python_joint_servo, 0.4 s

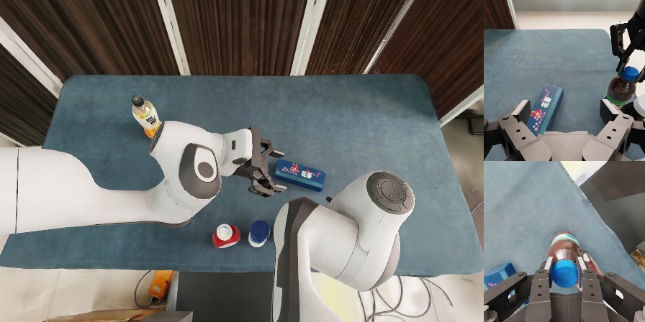R joints -40 -37 50 -165 39 133 60, 325 -237 158, 0 1 -100, -76 65 1, 27. L joints 49 43 -81 -137 -35 166 58, 462 -126 204, 1 -82 -58, -100 -1 0, 85. Camera 213 -26 863, 39 0 -92, 1 -100 0
right.servo_j([-0.704, -0.638, 0.871, -2.886, 0.676, 2.315, 1.043])
right.gripper.move(0.027)
left.servo_j([0.856, 0.753, -1.413, -2.384, -0.615, 2.900, 1.007])
left.gripper.move(0.085)

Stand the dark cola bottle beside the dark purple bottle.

right.servo_j([-0.704, -0.636, 0.871, -2.886, 0.676, 2.320, 1.034])
right.gripper.move(0.065)
